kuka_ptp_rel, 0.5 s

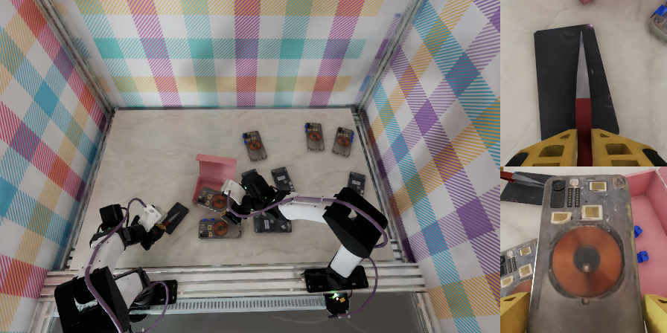R joints 45 97 46 7 -18 -10, 260 31 75, 26 70 -66, 91 -41 -7, 72. L joints 18 63 18 -26 37 58, 208 270 36, 43 -48 -76, -72 -69 3, 8. Camera -123 7 965, 51 -6 -86, -8 -100 2

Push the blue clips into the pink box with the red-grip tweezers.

R: GRIP(55.1)
L: PTP_REL {A1 -0.03, A2 3.95, A3 -2.16, A4 5.84, A5 -0.07, A6 -0.05}
L: GRIP(0.0)
